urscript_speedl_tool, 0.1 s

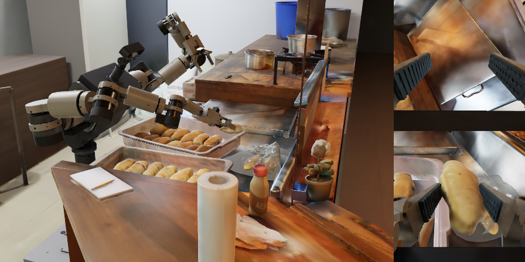R 132 605 1702, 66 54 52, 70 -20 -68, 52. L 55 468 2256, 52 84 -16, -74 35 -57, 76. Camera 763, 0 34 94, 100 0 0

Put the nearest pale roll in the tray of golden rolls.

speedl(in_tool([0.064, -0.123, 0.034, 0.00, 0.00, 0.00]), a=5) # right
rq_move(89) # right
speedl(in_tool([0.000, 0.000, 0.000, 0.00, 0.00, 0.00]), a=5) # left
rq_move(0) # left
